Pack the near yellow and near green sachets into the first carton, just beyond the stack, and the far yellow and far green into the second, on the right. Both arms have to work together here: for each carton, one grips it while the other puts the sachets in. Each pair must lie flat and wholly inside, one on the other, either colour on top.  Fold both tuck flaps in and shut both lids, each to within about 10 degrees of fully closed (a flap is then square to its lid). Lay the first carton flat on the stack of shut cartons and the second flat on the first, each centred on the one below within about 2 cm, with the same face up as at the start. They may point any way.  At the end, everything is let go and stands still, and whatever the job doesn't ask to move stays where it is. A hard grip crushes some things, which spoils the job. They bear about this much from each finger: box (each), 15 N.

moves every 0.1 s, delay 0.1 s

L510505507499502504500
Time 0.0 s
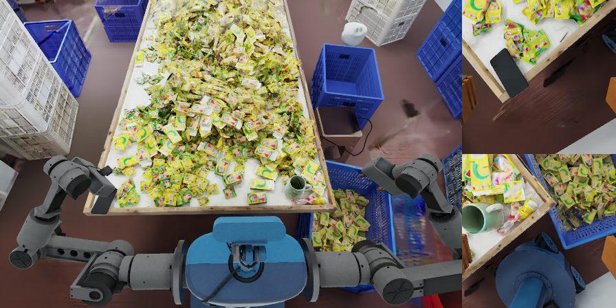C557 R625718360500595530577519439068 L383717358498595531574522437068

L520510513497505508500
L531516520496507510500
L539521526495507511500
L544523529496506508500
L547524530498505505500
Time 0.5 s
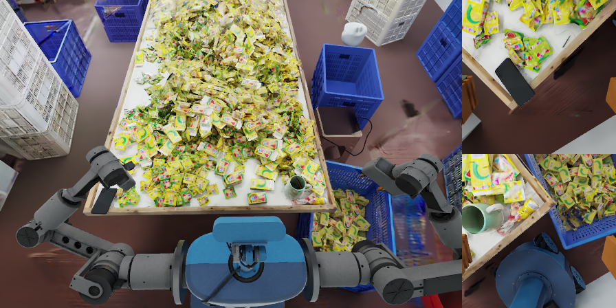C557 R625718360500595530577519439068 L400726371486596526563528428068

L546526529499502502500
L546526529
L546527529500500498500
L546528529501498496500
L545529528502496494500
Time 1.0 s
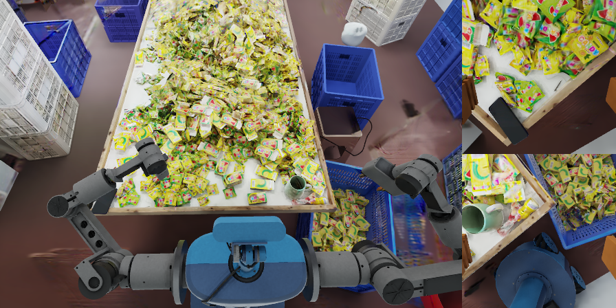C557 R625718360500595530577519439068 L425741388488596526564528429068

L546530527502496494500
L544531526502495494500
L544533525503494493500
L544534525503493492500
L543536524503492491500
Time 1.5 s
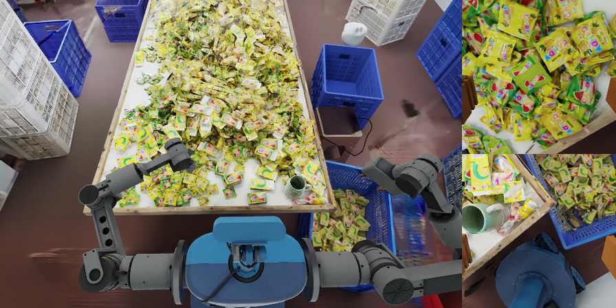C557 R625718360500595530577519439068 L449758403498595531576522439068

L541538523503491491500
L541539521503491491500
L539542520503490490500
L538545517503490489500
L533543514503490490500
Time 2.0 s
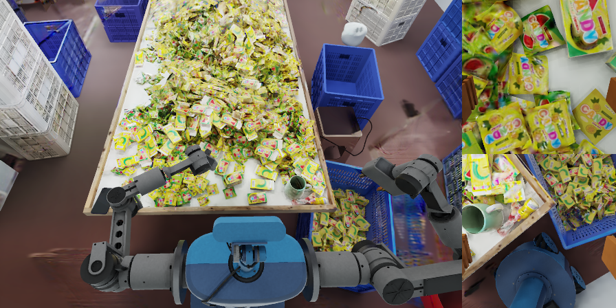C557 R625718360500595530577519439068 L470780416509592538589509456069

L528542511503490491500
L519532506502493493500
L512522503501495495500
L505512501500498498500
L501503500
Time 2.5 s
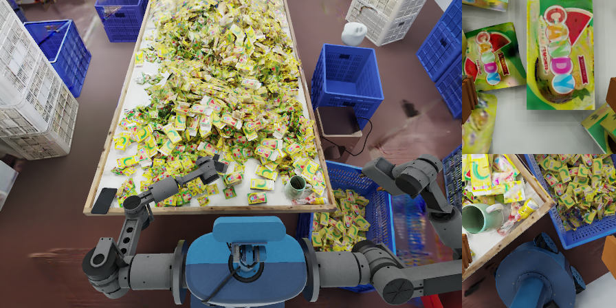C557 R625718360500595530577519439068 L479795419515589543595500468069

hold
hold
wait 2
L504504502498499501494
L508507504496498502494
L510509502496498501500
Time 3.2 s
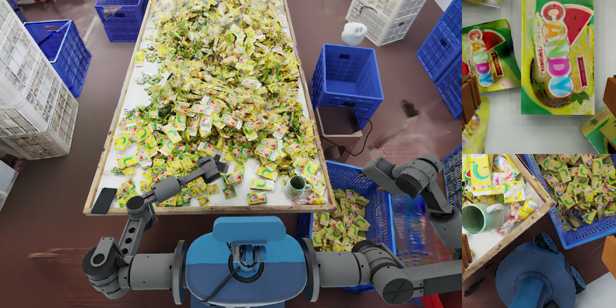C557 R625718360500595530577519439068 L481797421513591540595500469064

L509511500496499501500
L505511500497499501500
L504510501
L503506500
L501501499
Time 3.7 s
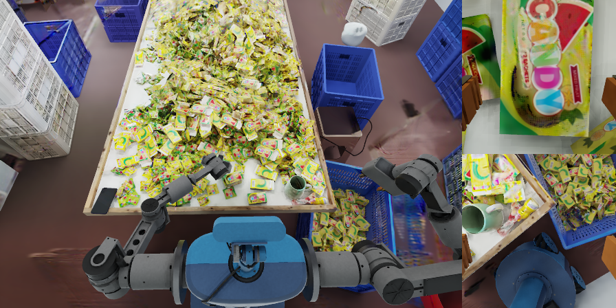C557 R625718360500595530577519439068 L483801422511592537596500471064

hold
hold
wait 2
L499503500499499500500
L499505500
L499507500
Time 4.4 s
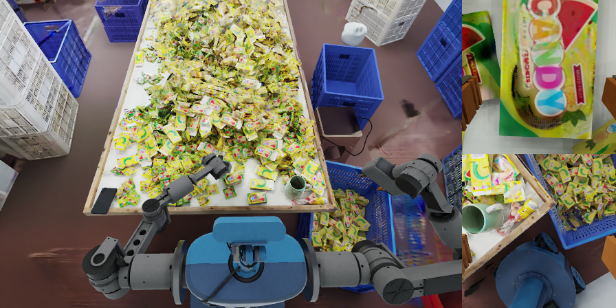C557 R625718360500595530577519439068 L483802422511592537596500471064

L500510499
L501510499
L500509500
L500505500
hold
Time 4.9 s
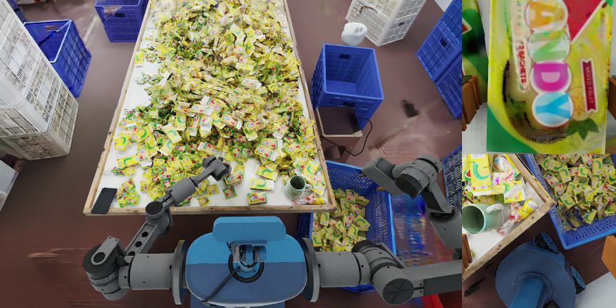C557 R625718360500595530577519439068 L483806421511593536596500471064

hold
hold
L501500499500500500489
L501500499500500500489
hold
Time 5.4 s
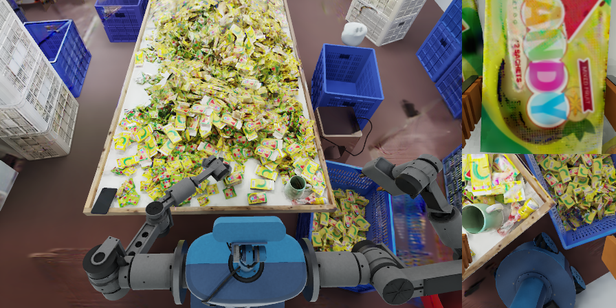C557 R625718360500595530577519439068 L483807421511592536596500471056

hold
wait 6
R487505501496504506500 L500487502
R474510502492507512500 L500473503
R460514502487512517500 L497463497497497493500
R451517503482517522500 L493459492495494486500
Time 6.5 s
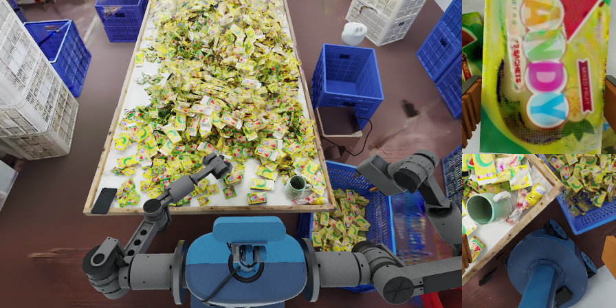C557 R617721360491597522568522430068 L484799421514593535596497471056

R451518503478519522500 L492456481489487480500
R453517503476521521500 L488455473483479475500
R455515503474521519500 L489455471481477476500
R458514502473521518500 L492459468479477477500
R460514502472521516500 L497463466477477479500
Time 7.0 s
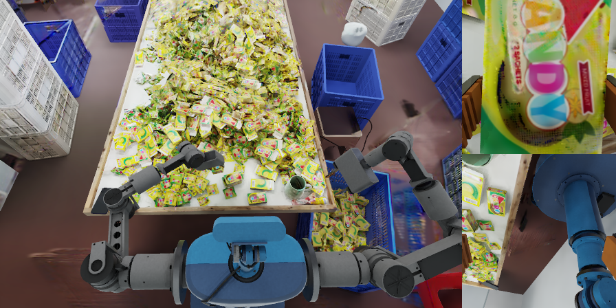C557 R589730362452587488523500403068 L481774405545587518586452516056

R461513502471520514500 L498465467475477480500
R461512502470520512500 L501467469473478481500
R463511503470520511500 L502470470472479483500
R464512503468519510500 L506472472471481484500
R465511503467518510500 L508474474470482484500
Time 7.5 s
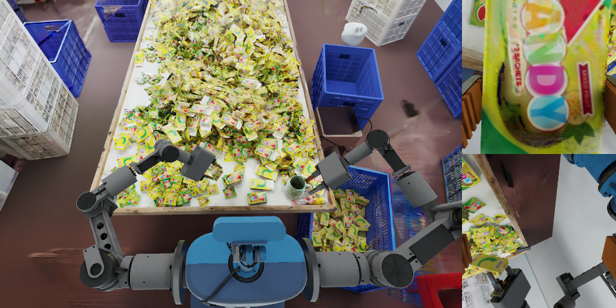C557 R569736363426560469491446416068 L482757388570572500549452573056

R465510503467517509500 L511478477468483485500
R466509503467516507500 L513480479467484486500
R467509503465514506500 L516482481466485487500
R468509504465513507500 L518483484465487488500
R469508504465512506500 L518485489467489489500
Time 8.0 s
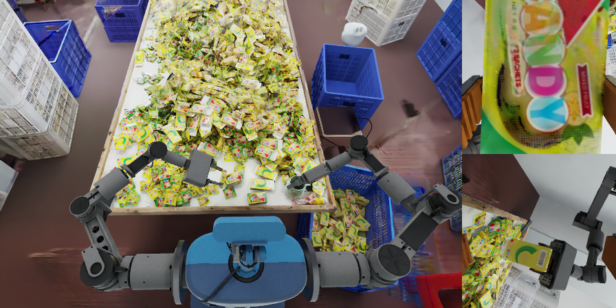C557 R550741365410527466482406472068 L490745378588546487514501599056

R470508504463511505500 L519487492469491490500
R470508504464510506500 L514491495477494493500
R471508503463509506500 L510494497485496495500
R472507504463508505500 L505498499493498498500
R472507504463507505500
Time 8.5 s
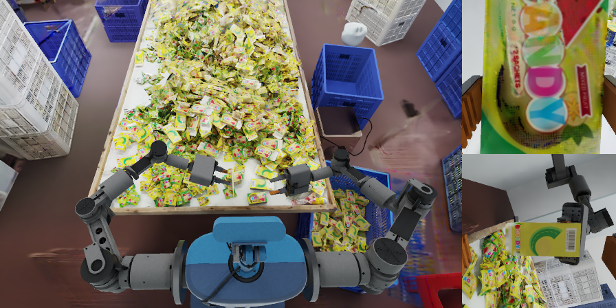C557 R536744367403500474490408537068 L496741376594529483506536593056

R473506504462505506500
R474506505463504507500
R474506504463503507500
R475506504462502507500
R476505505462501507500
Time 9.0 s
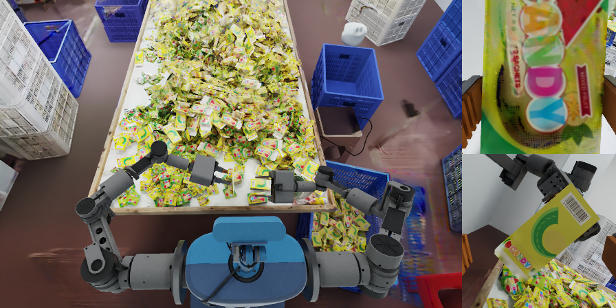C557 R520747370403475494504463593068 L496741376594529483506536593056

R476505504462501507500
R478504504466500508500
R480504504468499508500
R485502502476499506500
R490501501485499504500
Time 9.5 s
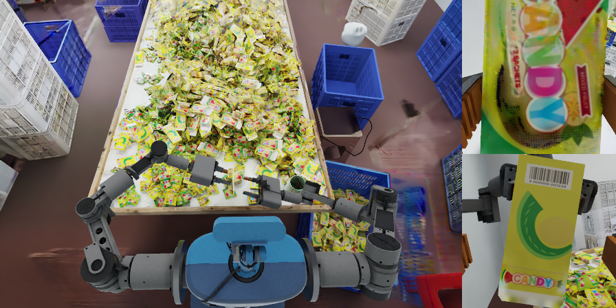C557 R509749373407466513504525597068 L496741376594529483506536593056

R495501501493500502500
hold
hold
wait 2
R491501501499499500500
R482502502
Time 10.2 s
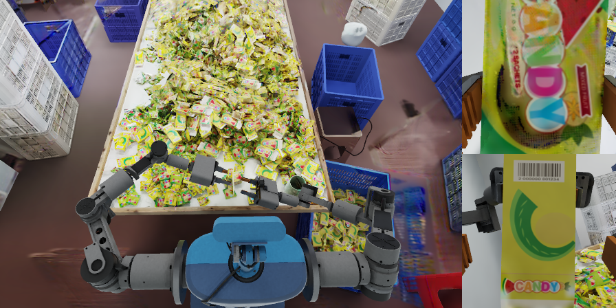C557 R506750372407465515503532595068 L496741376594529483506536593056

R479501501499500500500
R480501500
R483501500
R486501500
R493500500
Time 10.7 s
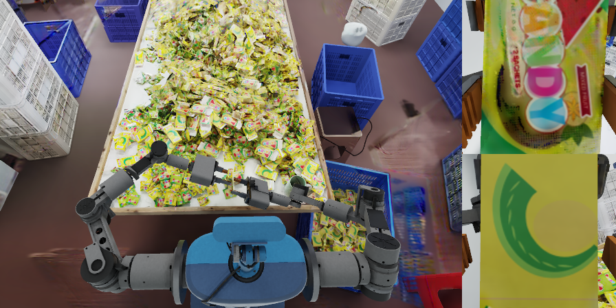C557 R497750373407465515503532595068 L496741376594529483506536593056

hold
hold
hold
R500500500500499500484
R500500500500499500484
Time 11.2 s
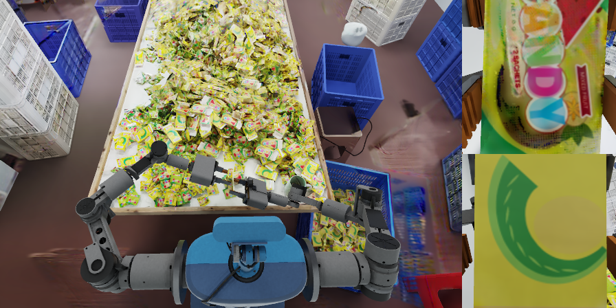C557 R496750373407465515503533594063 L496741376594529483506536593056

R500500500500500500495
hold
hold
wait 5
L500500499499500500513
L500500500500500500513
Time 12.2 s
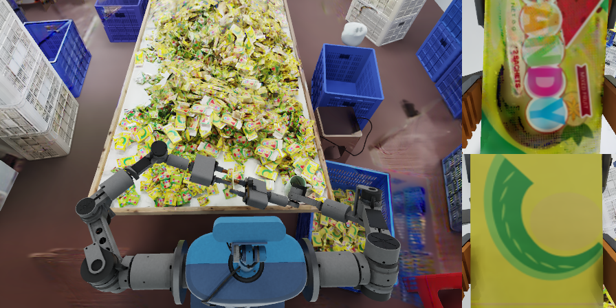C557 R496751373407466515503533594055 L496741376594529483505537593064

hold
hold
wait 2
L487495503
L474491506
L472492511513501503500
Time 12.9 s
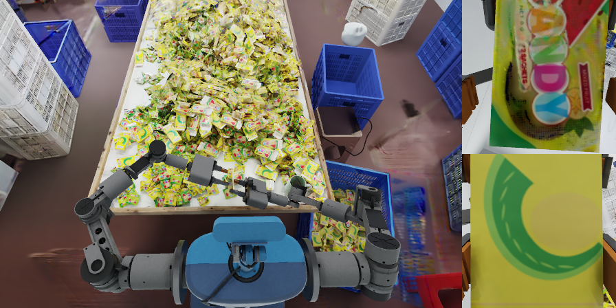C557 R496751373407466515503533594055 L491740376594529482506537593068

L474494513525502507500
R505501506492500501500 L485496516531504509500
R510501512484499503500 L496497518536505510500
R514500518475498507500 L506498520537507510500
R517500523469497510500 L513498521536510510500
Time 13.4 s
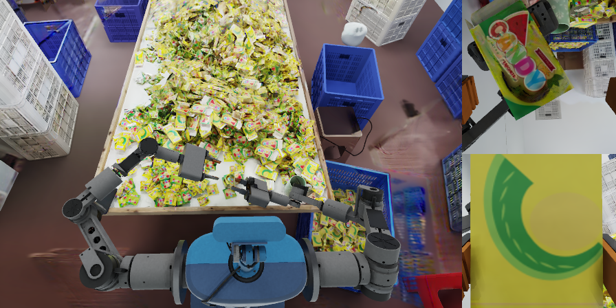C557 R498750376408465519499550587055 L485738384587549497511486598068

R519500526467496512500 L519500524535510511500
R520499527467496513500 L524501525535511511500
R520499526467496514500 L531505525535513510500
R520499527467496515500 L537508525534514510500
R521499527468496516500 L539511521532514509500
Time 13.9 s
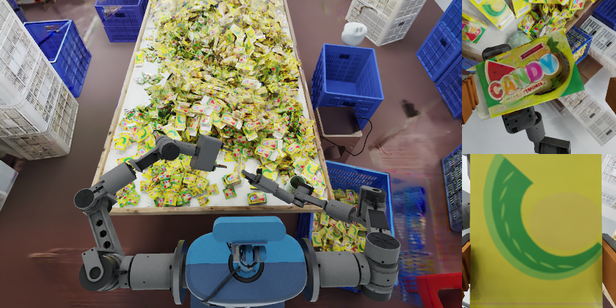C557 R509750392415462537473591532055 L499739400576562519542430558068

R521499527468496518500 L541513517529514509500
R519499525472496518500 L531511511521510507500
R517498523475497517500 L522509507515507504500
R512498517482498512500 L512505502507504502500
R508499512489498508500 L503502500
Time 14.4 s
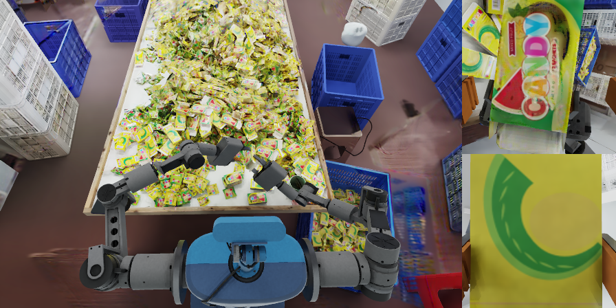C557 R519749405424461551446582483055 L513744406574561529557421522068

R504499506494499505500
hold
hold
hold
hold
L488501499504501506491
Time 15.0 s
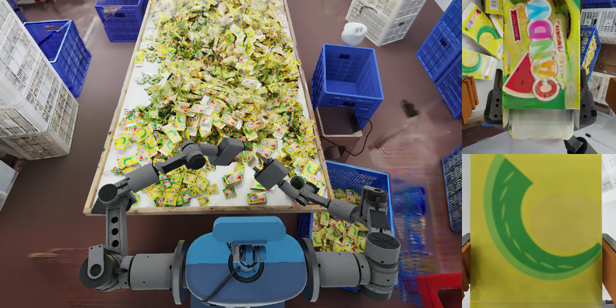C557 R520749407425461553443579478055 L513744406574561529557421522068

L477502499507502513491
L472514492509503521500
L470526485511504527500
L476538478509505528500
L482547475506505527500
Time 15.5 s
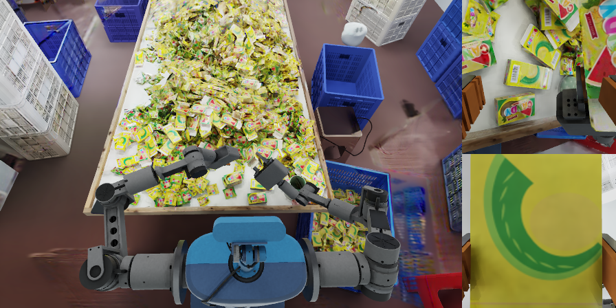C557 R520749407425461553443579478055 L500753401550579535582444509060

L490550474504503524500
L496549475503500521500
L498551476502495520500
L500553477501492520500
L502546484501490517500
